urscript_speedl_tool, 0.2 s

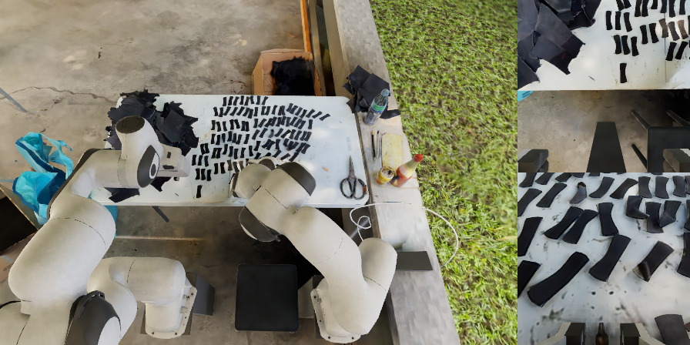R 49 1146 636, 11 85 51, 98 0 -22, 24. L -328 853 432, -2 100 -2, 100 1 -2, 78. Camera 1159, -1 89 47, 100 1 0

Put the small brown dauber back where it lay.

speedl(in_tool([-0.001, 0.000, -0.001, 0.00, 0.00, 0.00]), a=5) # right
rq_move(173) # right
speedl(in_tool([0.000, 0.000, 0.000, 0.00, 0.00, 0.00]), a=5) # left
rq_move(1) # left
